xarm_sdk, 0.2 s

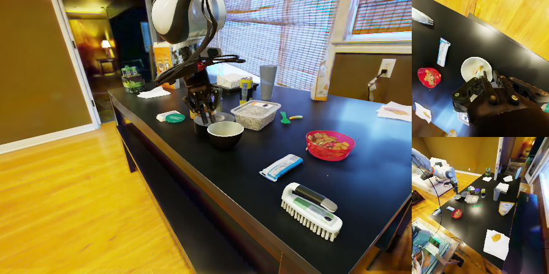R 620 151 92, -25 -10 -96, 88 39 -26, 25. Camera 154 506 322, 73 -53 -44, -61 -79 -6
arm.set_servo_cartesian([619.9, 150.8, 92.1, -164.7, -0.6, 113.5])
arm.set_gripper_position(246)

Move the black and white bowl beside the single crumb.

arm.set_servo_cartesian([630.6, 148.5, 93.8, -159.8, 0.4, 117.9])
arm.set_gripper_position(247)
